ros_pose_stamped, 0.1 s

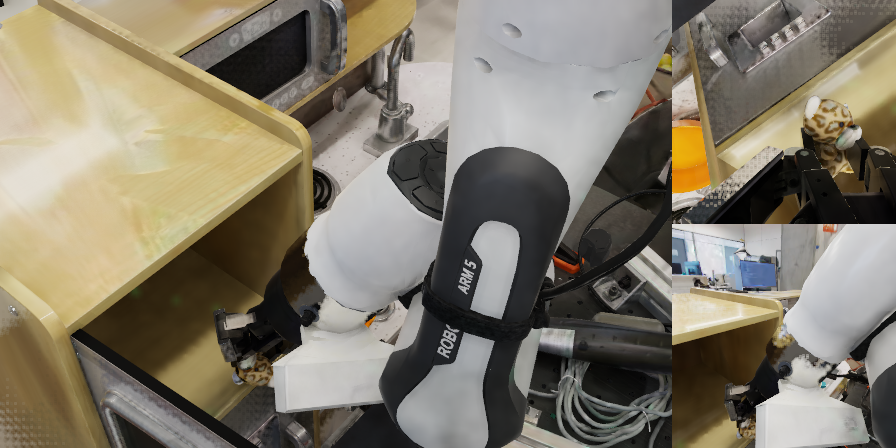R 422 259 321, 47 15 -87, 39 85 36, 29. Camera 34 556 991, 48 -51 -71, -73 -68 0
pose: {position: {x: 0.4221, y: 0.2587, z: 0.3208}, orientation: {x: 0.242, y: 0.936, z: 0.137, w: 0.215}}
gripper: {position: 0.0293}

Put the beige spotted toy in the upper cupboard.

pose: {position: {x: 0.4660, y: 0.2890, z: 0.2986}, orientation: {x: 0.213, y: 0.934, z: 0.152, w: 0.243}}
gripper: {position: 0.0005}
